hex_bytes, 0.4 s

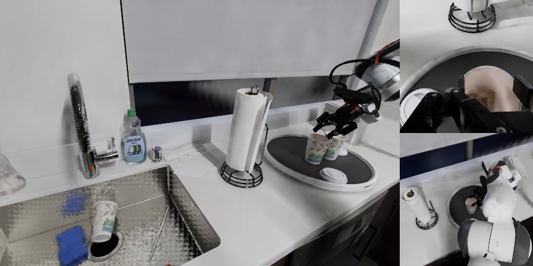R 511 296 723, -76 62 -21, -27 0 96, 60. Camera 450, 2 40 92, 100 -5 0

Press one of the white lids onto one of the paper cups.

85669F7E28DA555627000
